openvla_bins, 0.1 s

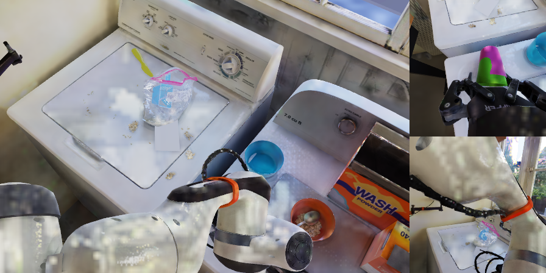R 62 227 929, -32 6 95, 81 -49 31, 88. Camera 934, 0 -54 -84

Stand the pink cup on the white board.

128 128 128 127 129 128 254
